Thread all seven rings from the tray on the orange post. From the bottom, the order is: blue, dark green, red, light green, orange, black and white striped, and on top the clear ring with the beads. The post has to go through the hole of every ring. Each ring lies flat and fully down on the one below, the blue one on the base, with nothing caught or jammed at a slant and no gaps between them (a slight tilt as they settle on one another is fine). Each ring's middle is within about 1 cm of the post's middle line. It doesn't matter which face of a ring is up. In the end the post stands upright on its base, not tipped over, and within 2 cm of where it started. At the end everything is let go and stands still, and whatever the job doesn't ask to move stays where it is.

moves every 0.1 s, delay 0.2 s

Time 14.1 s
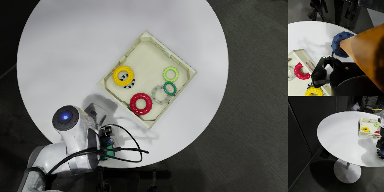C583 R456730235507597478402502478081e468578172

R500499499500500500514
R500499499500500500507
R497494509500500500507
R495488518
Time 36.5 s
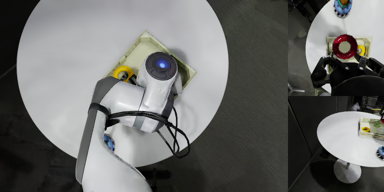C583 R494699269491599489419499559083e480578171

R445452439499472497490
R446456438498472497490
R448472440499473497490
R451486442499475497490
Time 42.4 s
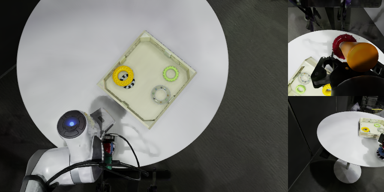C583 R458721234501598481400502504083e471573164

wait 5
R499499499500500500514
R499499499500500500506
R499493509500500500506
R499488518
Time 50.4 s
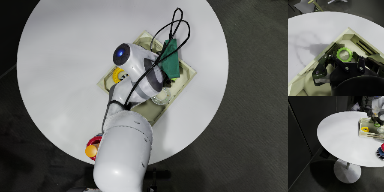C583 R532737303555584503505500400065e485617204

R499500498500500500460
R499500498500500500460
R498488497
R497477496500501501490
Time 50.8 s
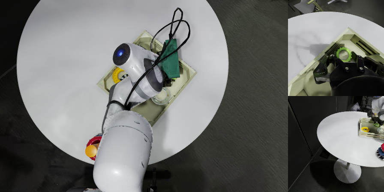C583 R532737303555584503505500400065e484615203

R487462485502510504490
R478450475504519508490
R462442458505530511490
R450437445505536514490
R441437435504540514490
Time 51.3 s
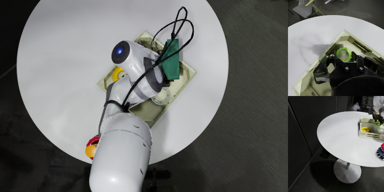C583 R527725299549587498485506401065e483606198

R438439429503542514490
R437442426501543512490
R437444425499544511490
R437445426498544509490
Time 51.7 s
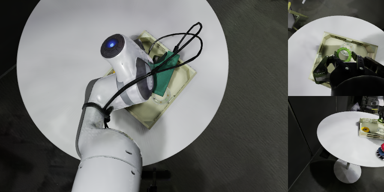C583 R509709281534593484444507417065e480590187

R437446427497544507490
R437446429495544505490
R437446430493544504490
R437447431492543503490
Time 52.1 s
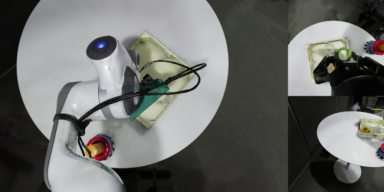C583 R493697264520594472416502446065e477580176

R436449432491543502490
R437464432489541500490
R437477432488539499490
R445496440488534498490
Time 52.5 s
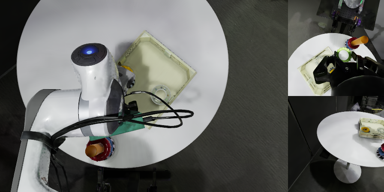C583 R475683245503591458401499490065e475573165

R452509449488529498490
R464512462490522499490
R473511473492517500490
R482504486496510501490
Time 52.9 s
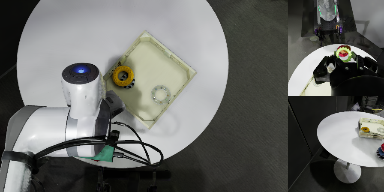C583 R461686229491585449402503522065e473570158

R487498496499506501490
R490495502501503502490
R491494505502502502490
R491494505502501503490
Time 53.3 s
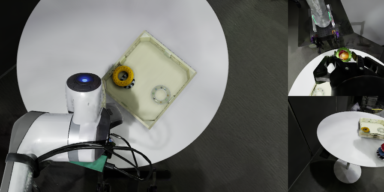C583 R459688224488583445405506530065e473570158

R491493504502501503490
R493494504
R496495503
R498496502
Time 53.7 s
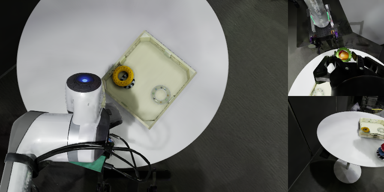C583 R457687225486583447405504531065e473570158

R500498501
hold
hold
hold
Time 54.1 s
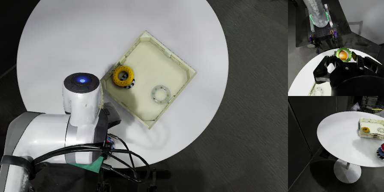C583 R456686225486584447405503531065e473570157

hold
hold
hold
R499505500
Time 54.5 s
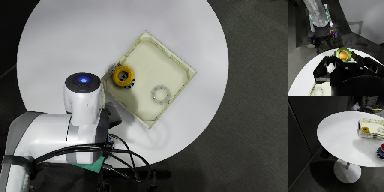C583 R456686225486584447405503531065e473570157

R498510501501499500490
R498514501
R499518501
R500519500
R501519500
R501522500498499501490
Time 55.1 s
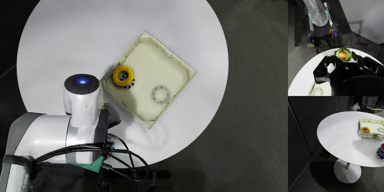C583 R456690226486584448405503531065e473570159

R501525500497499502490
R501534501494499503490
R501538501493500503490
R502533503494500502490
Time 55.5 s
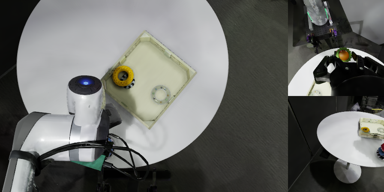C583 R456695225485583446405503531065e473572162

R502530505496500502490
R501526507
R501522506
R501519505
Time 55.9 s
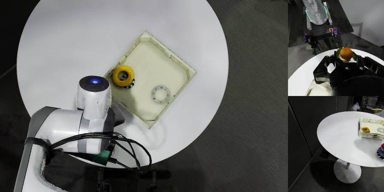C583 R456705224483580442405503531065e473575169

R501515505
R501514504
R501513504
R501513504
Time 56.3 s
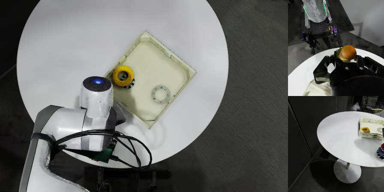C583 R456709224483580442405503531065e473577172

R501513504
R501513503
R501510503
R501508503
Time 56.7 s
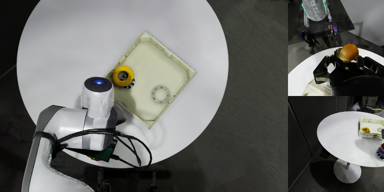C583 R456712225483580442405503531065e473578173

R501505503
R501504504
R501504504
R501504503
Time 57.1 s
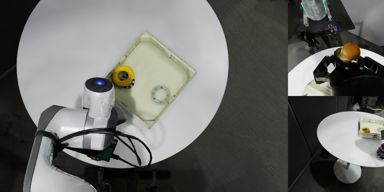C583 R456713225483580442405503531065e473579174

R501504503
R501503502
R501502502
hold
hold
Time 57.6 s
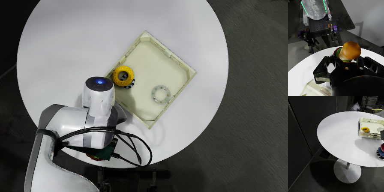C583 R456714225483579442405502531065e473579175

hold
hold
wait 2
R499499499499499499524
R499499500499500500524
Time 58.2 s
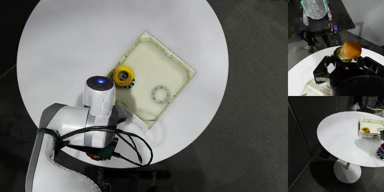C583 R457714225483579442405502531065e473579175

R503493509499500500524
R507487518499500500517
R513479533499501499508
R517473544499503498500
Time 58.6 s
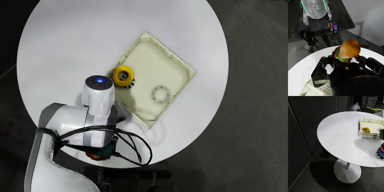C583 R457713228483580443405502531088e473580176

R523475554501514490500
R527480560503526483500
R530489563504536478500
R530496564505541477500
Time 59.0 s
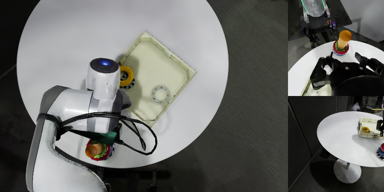C583 R463705246482585450411508546088e474582178

R529507566506544478500
R527515568507546480500
R525525567507547482500
R524531566507548484500
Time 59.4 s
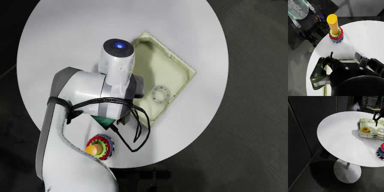C583 R473704266482592466442518580088e475585183

R523538564507549487500
R523542562507549489500
R521542555506546492500
R519540549505542495500
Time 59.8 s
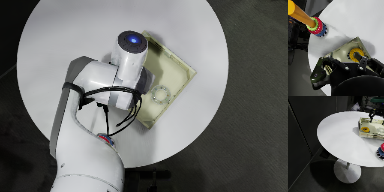C583 R480714284482597484489514598088e474593190

R514535540504535497500
R511530533504529498500
R506520522502520499500
R503512513501512499500
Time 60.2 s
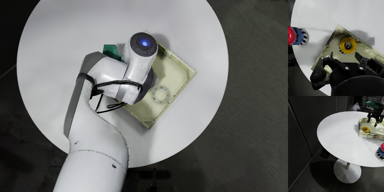C583 R485723296482598495522509597088e474599195

R501506506500507500500
R500503504500505500500
R500502502499504500500
R500503501499504500500
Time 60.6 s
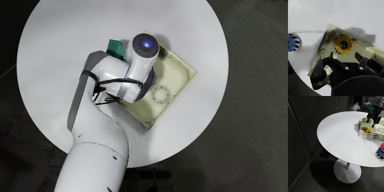C583 R485725298482598497527508596088e474602197

R500504500499503500500
R500504500
R500503500
hold
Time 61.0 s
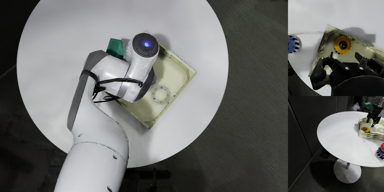C583 R486725298482598497530508595088e474602197

hold
hold
hold
hold
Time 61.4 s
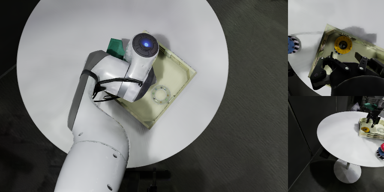C583 R486726298482598497530508595088e474603198

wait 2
R500509499
R499519499
R500519499
R499523500499499500500
R499522502
R498520503
R498517504
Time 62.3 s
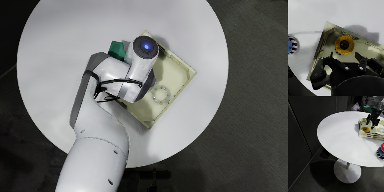C583 R486732297482598495531510595088e474606199

R498515504
R498511504
R496508504
R494507505
